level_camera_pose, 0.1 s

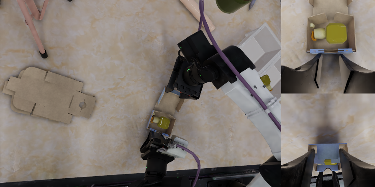R 274 652 48, 2 100 -3, 93 -2 -36, 48. L 218 680 -96, 31 51 81, 93 1 -36, 34. Camera 703, 24 97 6, 97 -24 0
R568663262502600497593498464048 L554670226531551581593501464034

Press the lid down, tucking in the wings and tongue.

R569662262501600498593499464048 L554670226531551581593501464033
